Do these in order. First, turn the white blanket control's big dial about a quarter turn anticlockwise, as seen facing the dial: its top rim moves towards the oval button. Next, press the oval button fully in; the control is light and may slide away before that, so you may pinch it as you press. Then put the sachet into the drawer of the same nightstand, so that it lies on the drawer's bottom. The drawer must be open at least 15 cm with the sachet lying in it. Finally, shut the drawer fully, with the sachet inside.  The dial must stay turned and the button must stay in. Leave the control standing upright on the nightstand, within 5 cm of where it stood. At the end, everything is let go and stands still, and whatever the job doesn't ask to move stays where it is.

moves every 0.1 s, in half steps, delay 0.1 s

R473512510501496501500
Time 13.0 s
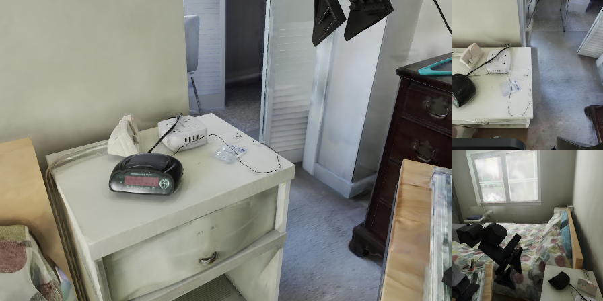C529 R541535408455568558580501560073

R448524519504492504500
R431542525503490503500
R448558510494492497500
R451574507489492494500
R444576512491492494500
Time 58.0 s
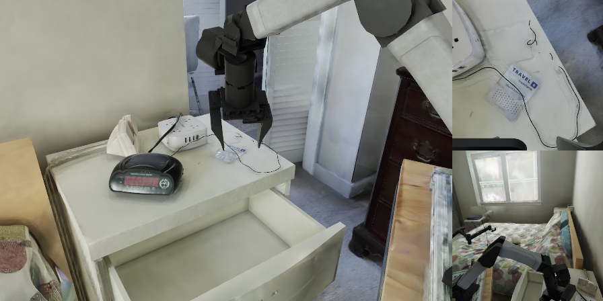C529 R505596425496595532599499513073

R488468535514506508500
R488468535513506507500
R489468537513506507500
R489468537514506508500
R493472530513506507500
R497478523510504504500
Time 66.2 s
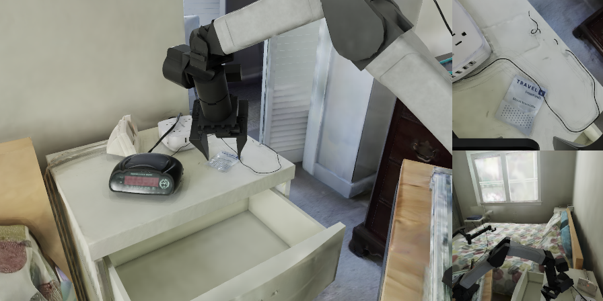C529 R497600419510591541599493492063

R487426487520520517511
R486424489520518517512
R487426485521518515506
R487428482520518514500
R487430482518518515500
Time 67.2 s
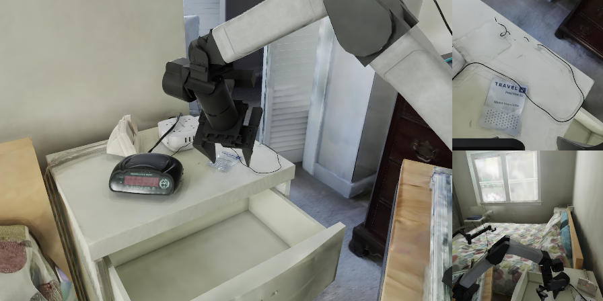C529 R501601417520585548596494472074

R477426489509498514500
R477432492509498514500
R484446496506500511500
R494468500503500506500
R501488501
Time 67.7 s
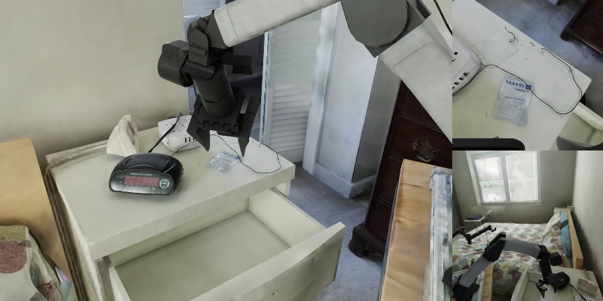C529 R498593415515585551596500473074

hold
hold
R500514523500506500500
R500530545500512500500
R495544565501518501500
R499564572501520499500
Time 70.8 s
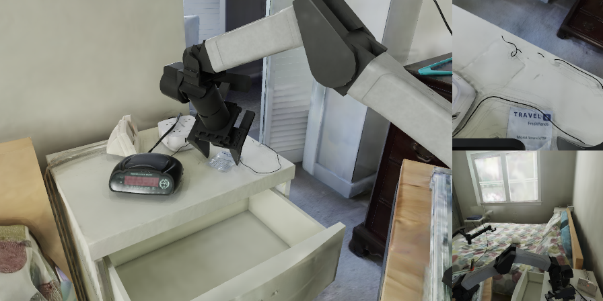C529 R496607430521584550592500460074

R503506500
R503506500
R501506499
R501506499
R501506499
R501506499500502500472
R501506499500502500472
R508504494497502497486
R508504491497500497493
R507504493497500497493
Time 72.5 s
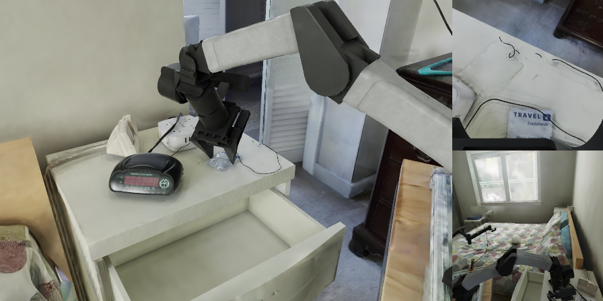C529 R496607430524584549590499457052

R436392493514494525500
R435366503520496531500
R446356495520488531500
R448360496519488530500
R455358483517480528500
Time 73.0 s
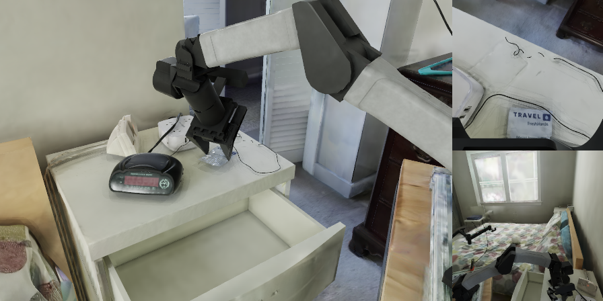C529 R493601429521583552591503458052

R470392459511466520500
R488420432507452510500
R498434417503444503500
R499436415501440501500
R499434418501438501500
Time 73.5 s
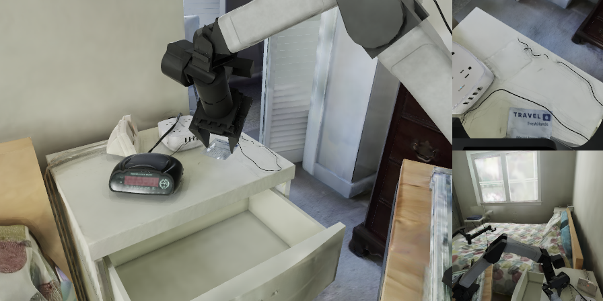C529 R495596421507582556597508476052

R498432422503438503500
R498434422504438504500
R497438421504436504500
R498442419503436503500
R498446419503436503500
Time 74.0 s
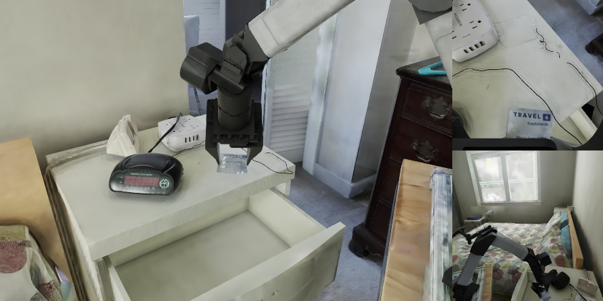C529 R501596407493584554600503509052

R498448422503436506500
R498448422503436506500
R498452422503438506500
R495456425504438507500
R488484441504450510500
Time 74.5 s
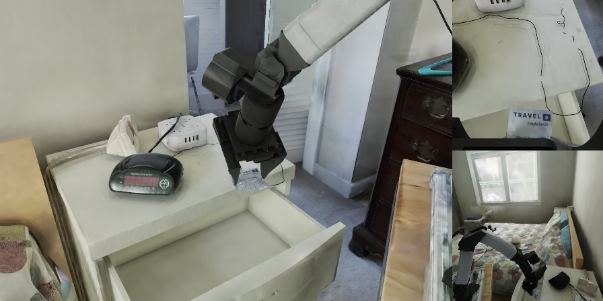C529 R508597392480587546591499542052

R481504459506462511500
R479506470504474510500
R477508478503482508500
R473512485503486508500
R477516486503488508500
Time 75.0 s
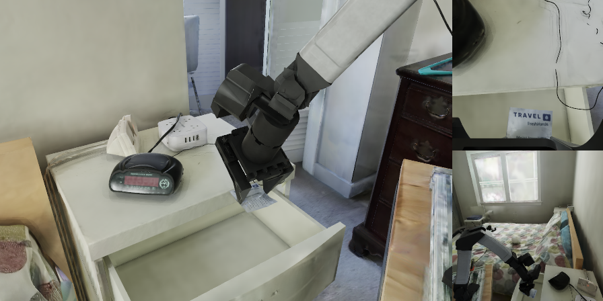C529 R508602387472586543583500555052

R480512483501488507500
R477504486501490507500
R474498489503490508500
R474494489504490510500
R474494489503490508500
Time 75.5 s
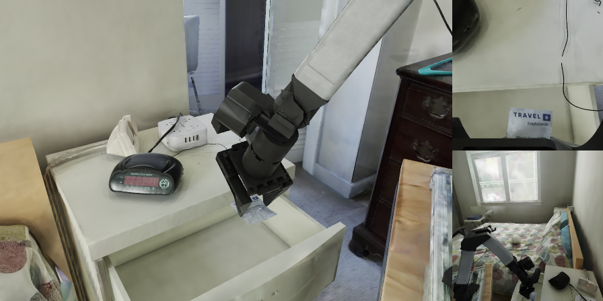C529 R509609387472586542583499556052

R474496489503490508500
R474492489503492508500
R474486489503492508500
R472480489503492508500
R472478489504492510500
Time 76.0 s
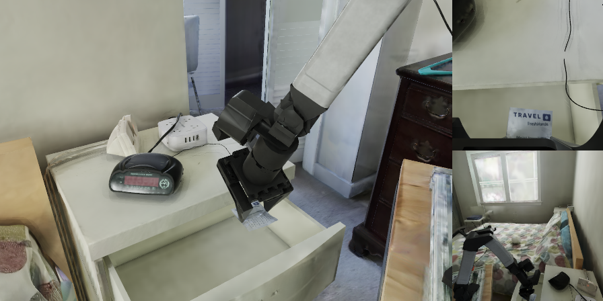C529 R509612386472586542583499556052

R470476490504492510500
R470476490504492510500
R476478493503492508500
R482478499503496508500
R487480502501498507500
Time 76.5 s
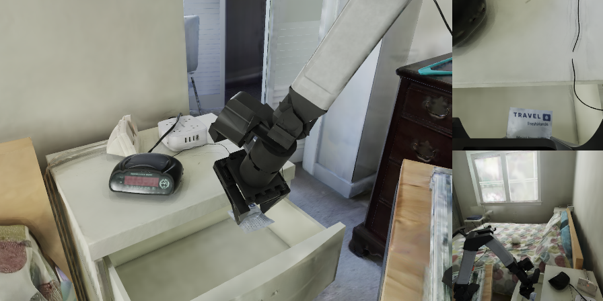C529 R507612385470586542581500558052

R487480502501498507500
R490484501
R494490500
hold
hold
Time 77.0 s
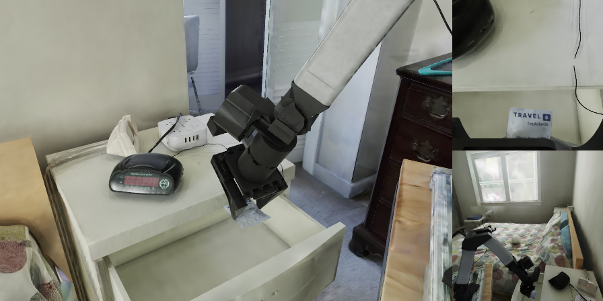C529 R506609385467584542581502559052

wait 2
R503532500
R501562501
R508578497497500494500
R525606491494500486500
R527614490494500486500
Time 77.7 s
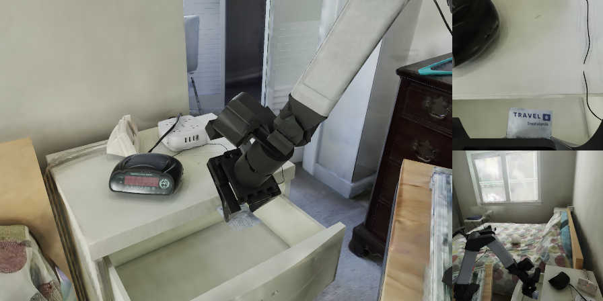C529 R503613386462582544580505560052

R523600491496500487500
R525602491496500487500
R520604494496500490500
R520600494496502490500
R520594494496502490500
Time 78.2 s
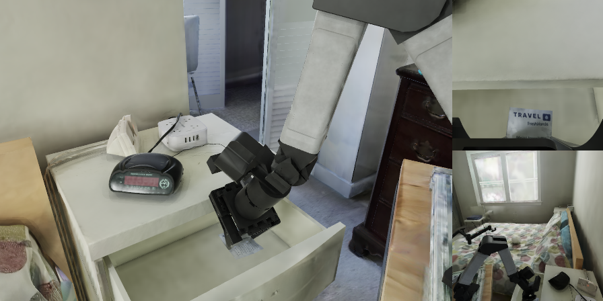C529 R504630386464583543580504560052

R506576500
R499566504
R500558503
R503554503
R504550501
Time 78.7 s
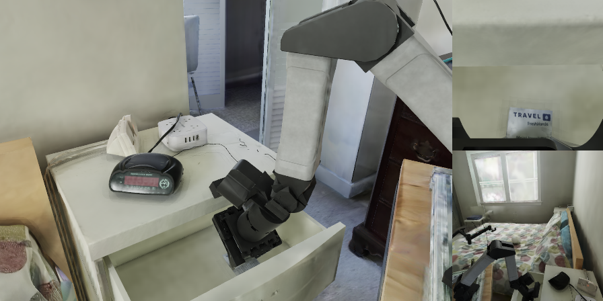C529 R505642385465584543580503560052

R504546501
R506536500
R506536500
R504536501
R504542501
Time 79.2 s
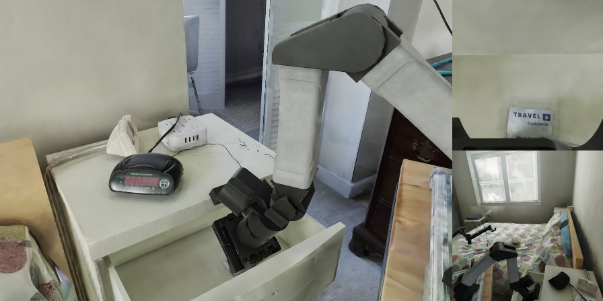C529 R505645385465584543580503560052

R508542500
R508536500
R508530500
R504526501
R504524501
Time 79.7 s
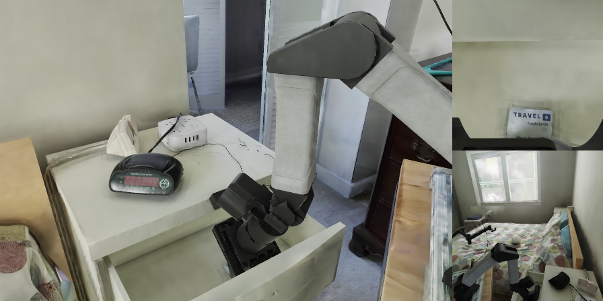C529 R505648385466584543580503560052

R508520500
R507512501
R503504503500502500522
R499500504500502500522
R499500504500500500514
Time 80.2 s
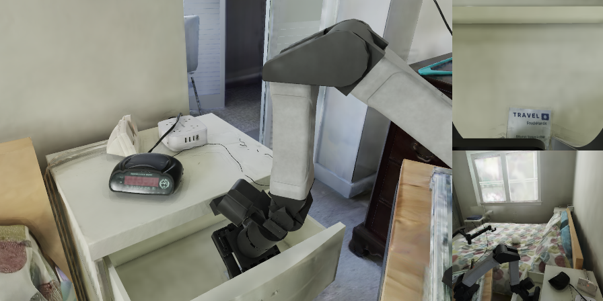C529 R506651385467585542580502560068

hold
R506502500
R506502500
R504502499
R504502499
R504502499
R504502499
R503502497
R503502497
R503500497
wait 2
R496460496
R490420490
R469376492503502506500
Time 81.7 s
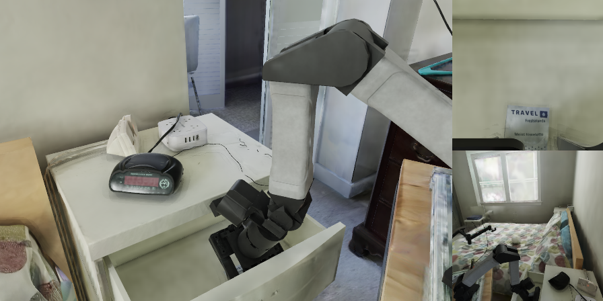C529 R509651384471587540580499560074

R431344499509502517500
R431336502509502520500
R453340505509504517500
R468344510509504514500
R473344510509504514500
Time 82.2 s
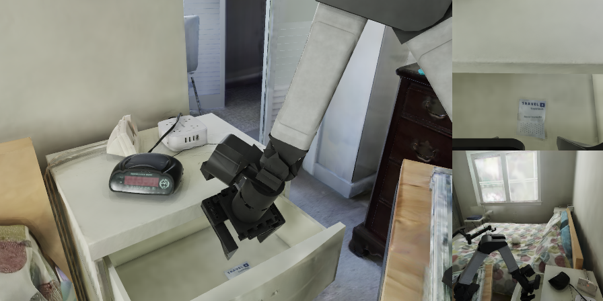C529 R505626381471588538579499561074

R473346516509504514500
R468344521509504514500
R469360551507502516487
R479378578507502516487
R495408593503500511482
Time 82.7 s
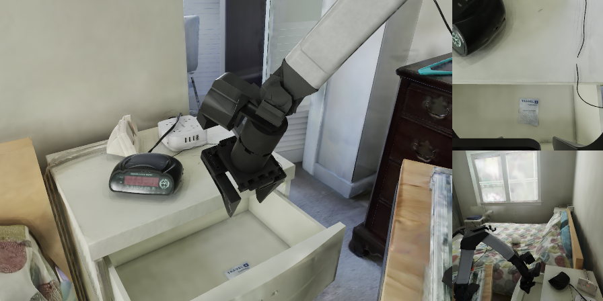C529 R505602383472588538580499561061

R506430593500498508487
R503442582500494508493
R493452555501494510507
R492458545501492507483
R493466541500494506484
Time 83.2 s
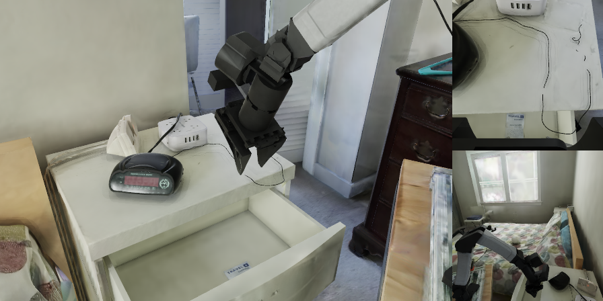C529 R508594399472589537581501559039

R495468545501496504500
R496474544
R497482534
R497486528500498503500
R497484525
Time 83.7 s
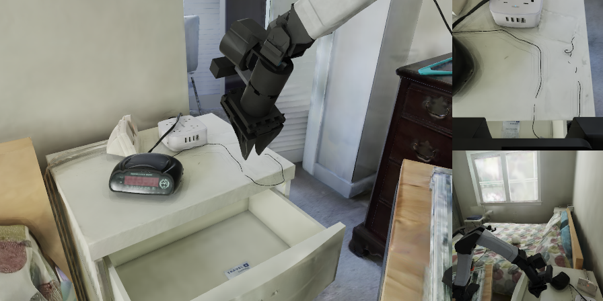C529 R509590405471589536580501560030

R496484527500498503500
R496482527
R496484527
R496486521
R493488516
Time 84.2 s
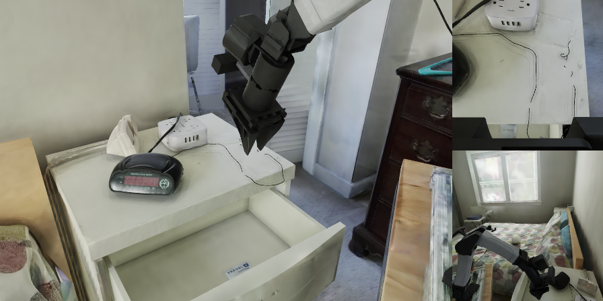C529 R510589409471589535579502561030

R492488511
R492488511
R492488511
R492488511
R494490509
